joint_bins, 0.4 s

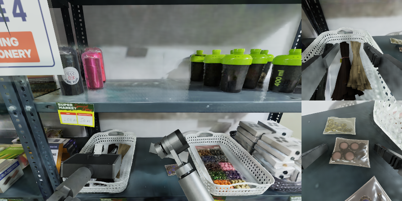R joints 153 -119 -103 -54 -38 88 43, 693 -117 15, 69 -29 -66, -38 -93 0, 92. L joints -101 -109 154 -129 56 98 -27, 582 183 133, 93 -3 -36, -3 -100 0, 47. Torso joints 521. Base. Camera 129 0 516, 94 0 -33, 0 -100 -1

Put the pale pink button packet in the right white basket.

127 128 127 128 128 126 130 255 128 128 128 128 128 128 128 133 128 128 128 128
